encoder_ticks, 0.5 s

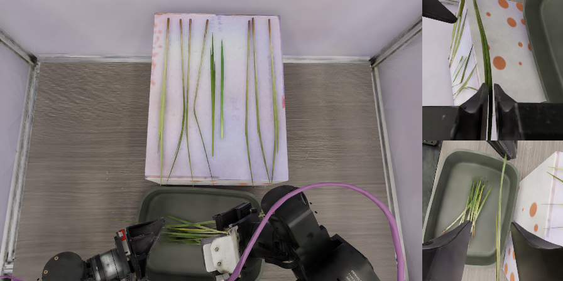R joints 33 86 94 -62 -44 -55, 234 -29 289, -5 81 -58, 98 16 14, 51. L joints -26 52 45 -19 41 90, 242 92 254, 32 -88 -35, -41 20 -89, 6. Camera 298 -5 851, 21 -2 -98, -1 -100 2
2426,3028,3115,1343,1543,1426,51,1749,2644,2557,1830,2511,3069,6

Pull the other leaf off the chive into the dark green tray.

2421,3033,3112,1344,1541,1421,24,1750,2642,2559,1829,2513,3072,2
